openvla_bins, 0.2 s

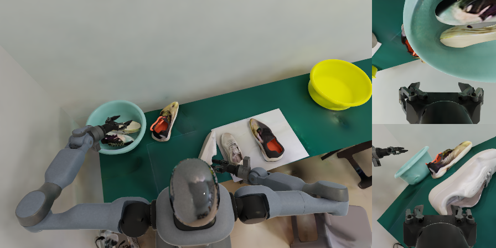R 133 232 1300, -86 -15 49, 51 -28 81, 67. L -346 -33 1259, 51 -40 76, -86 -29 43, 93. Camera 1331, -2 -46 -89

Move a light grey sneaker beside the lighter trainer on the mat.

126 127 130 128 128 128 163 128 128 128 128 128 128 231
